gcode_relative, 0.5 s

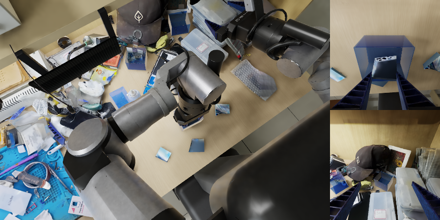R 442 -220 214, 96 14 -26, 15 -99 1, 103. L 213 22 51, -14 1 -99, -9 -100 0, 48. Camera 144 183 732, 22 -15 -96, -55 -84 0

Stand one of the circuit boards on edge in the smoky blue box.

T2 G91 G1 X-0.4 Y-0.9 Z7.8 A0.0 B0.0 C0.1 S63.4
